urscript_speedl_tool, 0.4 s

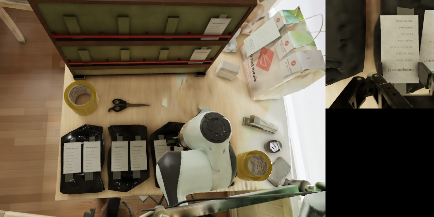R 175 809 99, 0 100 3, -99 0 -13, 56. Camera 899, 13 96 26, 99 -13 0

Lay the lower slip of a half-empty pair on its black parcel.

speedl(in_tool([0.002, 0.001, 0.000, 0.00, 0.01, -0.01]), a=5)
rq_move(0)
